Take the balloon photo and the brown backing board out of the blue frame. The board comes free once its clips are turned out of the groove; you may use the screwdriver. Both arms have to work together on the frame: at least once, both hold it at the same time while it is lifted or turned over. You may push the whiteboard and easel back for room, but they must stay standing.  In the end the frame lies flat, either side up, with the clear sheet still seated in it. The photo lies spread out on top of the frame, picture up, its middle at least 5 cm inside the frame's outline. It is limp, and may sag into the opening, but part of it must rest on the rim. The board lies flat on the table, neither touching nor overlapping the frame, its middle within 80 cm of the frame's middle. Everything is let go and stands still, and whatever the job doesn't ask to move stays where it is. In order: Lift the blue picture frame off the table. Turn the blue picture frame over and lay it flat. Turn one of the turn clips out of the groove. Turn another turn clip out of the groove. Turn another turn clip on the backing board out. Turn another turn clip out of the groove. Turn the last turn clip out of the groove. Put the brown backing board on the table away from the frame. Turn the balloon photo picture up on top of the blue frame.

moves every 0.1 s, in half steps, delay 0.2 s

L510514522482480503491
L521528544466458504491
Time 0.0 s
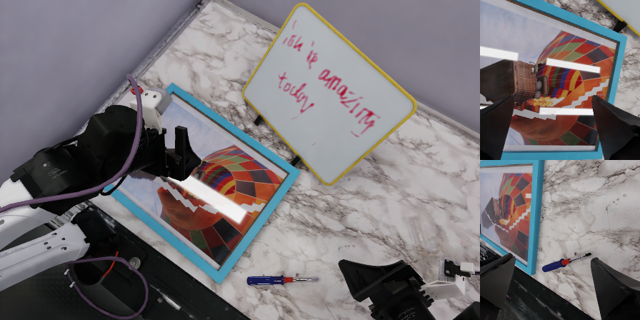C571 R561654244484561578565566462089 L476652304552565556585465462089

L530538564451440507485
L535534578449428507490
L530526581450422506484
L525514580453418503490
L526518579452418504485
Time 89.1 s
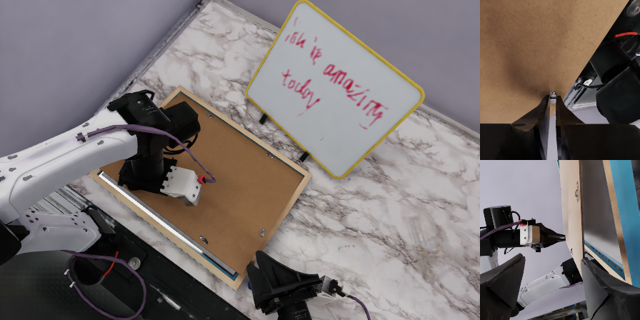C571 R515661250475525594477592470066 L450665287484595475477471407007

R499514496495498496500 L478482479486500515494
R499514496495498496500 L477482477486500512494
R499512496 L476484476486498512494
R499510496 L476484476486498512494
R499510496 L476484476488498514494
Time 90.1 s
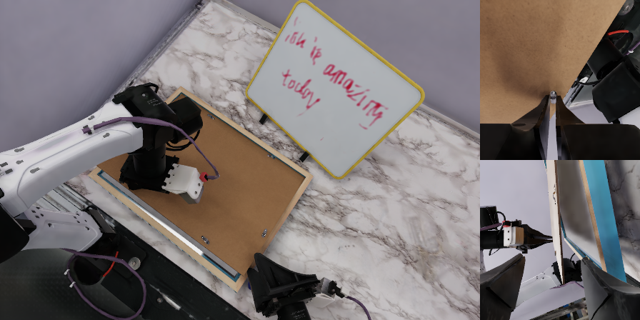C571 R515665249474531591481591464066 L451664287484594470477467408007

R501482504508502504500 L480492489495502511494
R501486504505502504500 L480492489495502511494
R501492502 L480492489495502511494
L482492488495502511494
L482492488494500509494
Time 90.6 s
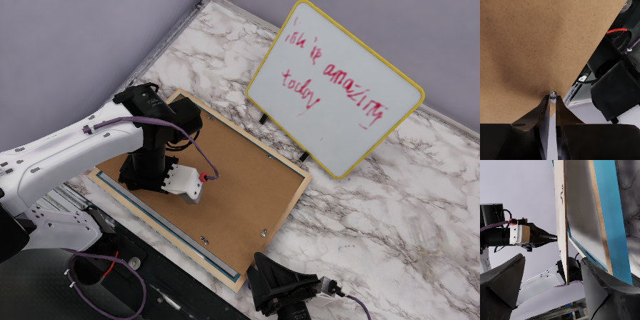C571 R515663249474528592479592467066 L451664286483594470478466409007

L484492487494500509494
L484492487493500507494
L484492484493500507494
L484492484493500507494
L484492484493500507494
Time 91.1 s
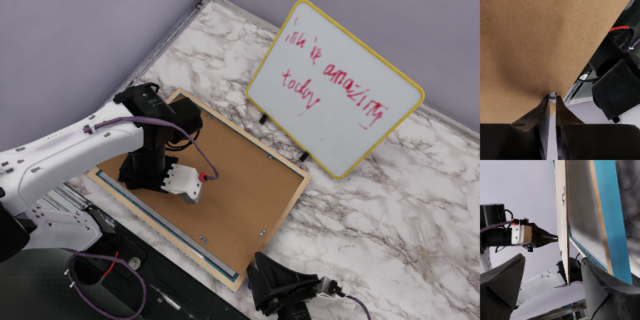C571 R515663249474527593479592467066 L450664287482594470477467408007

R500504500 L485492486493500507494
R500504500 L485492486493500507494
R500506500 L485492486493500507494
R500504500 L485492486493500507494
L485492486493500507494
L485492486493500507494
L485492486493500507494
L485492486493500507494
L485492486493500507494
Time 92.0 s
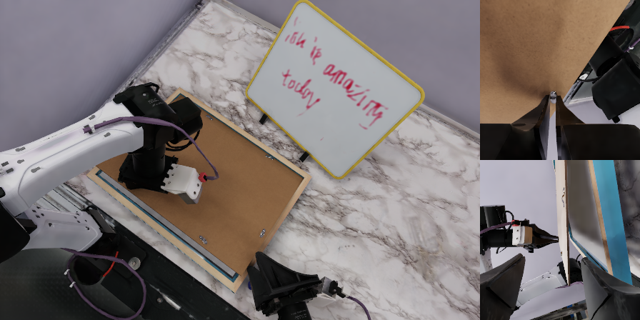C571 R515663249475527593478592467066 L450664287482594470477467408007

L492504489498500504494
L496516491504498502494
L497524492506498498494
L503528498513498494494
L511534505517498486494
L520542511522498480494
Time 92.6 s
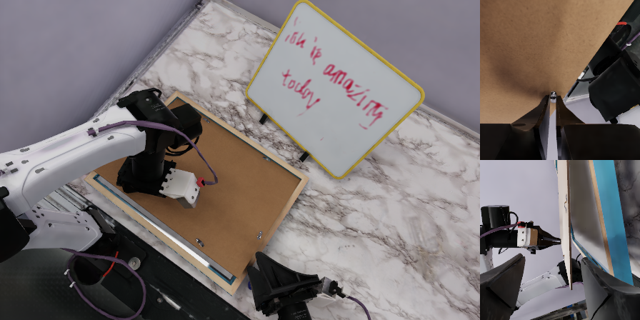C571 R515663249475528593478592467066 L447665285477592469478464409007

L528548515526496474494
L534554520528496471494
L538554522529496468494
L540552523529496468494
L547542528527496469494
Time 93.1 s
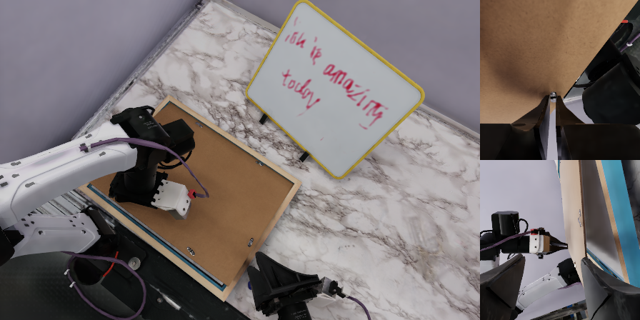C571 R515663249475528593478592467066 L442669281475593471479466408007

L547538528525496470494
L548536527525498470494
L547536526524498468494
L544534525523498470494
L544532525523498470494
